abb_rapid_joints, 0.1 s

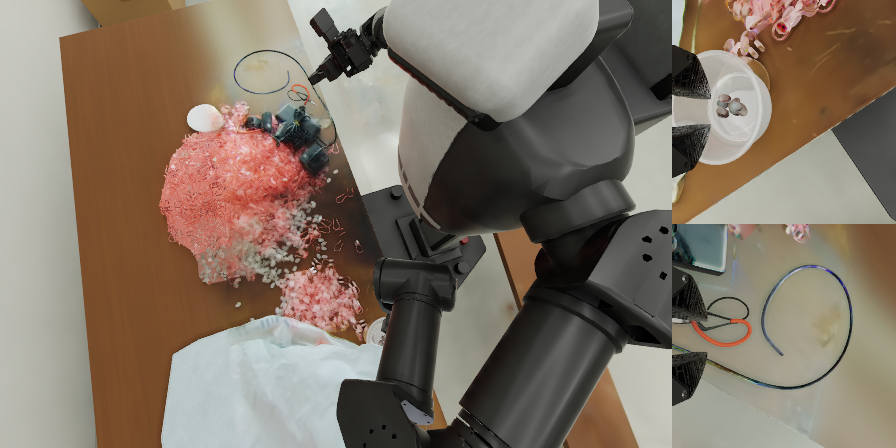R joints 66 -22 -30 -129 -75 11 -43, 134 -553 113, 36 -53 -77, -83 -56 0, 25. L joints -93 33 -145 -148 62 81 22, 172 275 100, 14 22 -97, -81 58 1, 20. Camera 299 184 943, -9 -27 -96, -95 31 0
T_ROB_R: MoveAbsJ [66.4,-22.4,-30.1,-129.2,-75.4,11.2,-43.0], vmax, fine, tool0;
T_ROB_R: g_MoveTo 25.2;
T_ROB_L: MoveAbsJ [-93.0,32.9,-145.2,-147.6,61.8,80.5,21.8], vmax, fine, tool0;
T_ROB_L: g_MoveTo 20.2;

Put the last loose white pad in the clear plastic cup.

T_ROB_R: g_MoveTo 26.3;
T_ROB_L: MoveAbsJ [-95.7,32.9,-141.2,-151.2,69.8,82.6,25.4], vmax, fine, tool0;
T_ROB_L: g_MoveTo 21.3;
